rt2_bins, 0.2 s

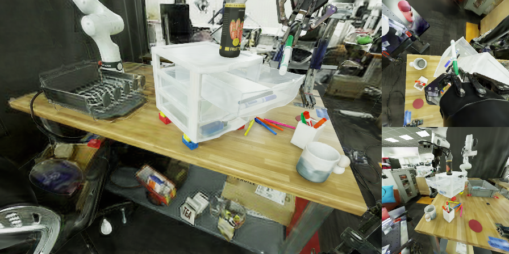R 515 88 380, -9 37 -92, 73 66 19, 15. Camera 189 539 450, 73 -40 -56, -47 -88 2

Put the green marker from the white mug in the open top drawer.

0 131 130 118 131 140 100 254
